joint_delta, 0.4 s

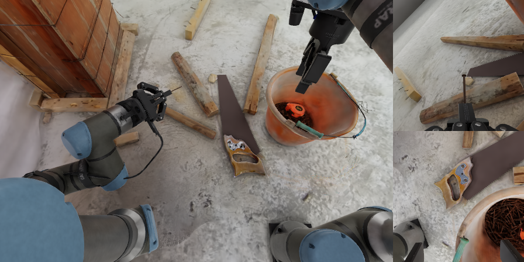R joints -71 -88 -89 -111 102 -53, 398 -255 341, -33 12 -94, 88 -33 -35, 83. L joints -72 -89 -155 24 42 71, 452 106 211, 71 -57 -42, -69 -44 -57, 2. Camera 80 -1 765, 40 1 -92, 1 -100 -1

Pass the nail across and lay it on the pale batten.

R474513508478491474505 L533459420703711169498
